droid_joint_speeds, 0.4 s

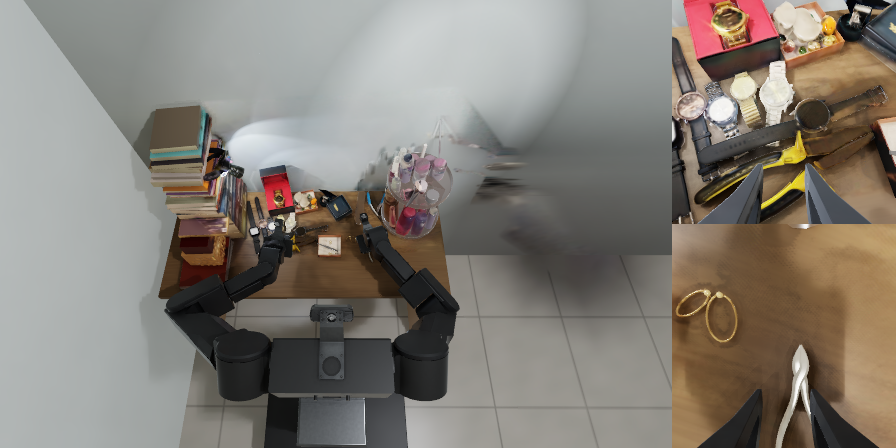R joints -36 20 46 -82 -37 -20 81, 497 -125 21, 24 9 -97, 32 -95 -1, 30. L joints 40 -41 -66 108 53 51 -41, 489 187 101, 73 -11 -67, -15 -99 0, 26. Camera -125 -21 1335, 48 1 -88, 0 -100 -1

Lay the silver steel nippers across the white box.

[-0.04, 0.03, 0.12, 0.03, -0.08, -0.04, -0.08, 0.54, 0.00, 0.00, 0.00, 0.00, 0.00, 0.00, 0.00, 0.73]
